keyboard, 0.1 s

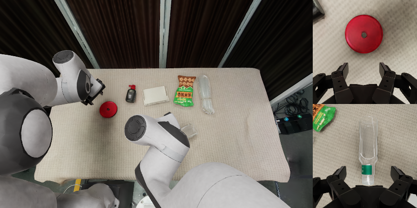R 44 741 165, 32 94 14, 42 -1 -91, 85. L -318 794 378, 0 100 0, -59 0 -81, 60. Camera 876, -1 92 40, 100 1 0

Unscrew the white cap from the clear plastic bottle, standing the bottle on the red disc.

R> d10 f13 w5
